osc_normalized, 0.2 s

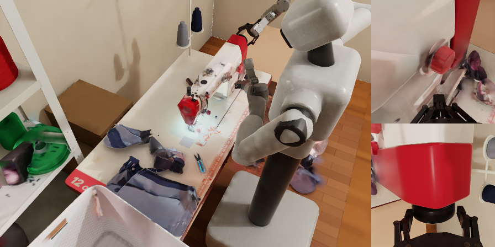R 383 -487 200, 58 17 -80, 81 0 59, 72. L 320 -316 66, 58 -66 -48, -75 -66 1, 0. Camera 0 828 1080, 32 -57 -75, -88 -48 -1

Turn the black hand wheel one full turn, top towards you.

[0.006, -0.002, -0.009, 0.009, 0.005, 0.002, -0.78, 0.000, 0.000, 0.000, 0.000, 0.000, 0.000, 1.00]
